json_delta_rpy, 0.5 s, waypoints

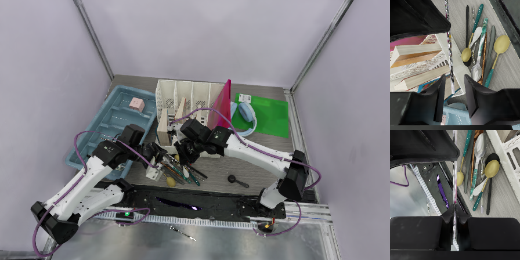R 126 61 203, 3 63 -78, 82 -47 -34, 3. L 146 141 198, 12 -74 -67, -68 43 -59, 32. Camera -185 -2 978, 51 2 -86, 7 -100 2

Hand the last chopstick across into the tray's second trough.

{"right": {"position": {"x": -0.1, "y": 0.0, "z": 0.0}, "grip": 0.00}, "left": {"position": {"x": 8.7, "y": -16.1, "z": -11.8}, "rotation": {"roll": -0.6, "pitch": -0.6, "yaw": 1.8}}}
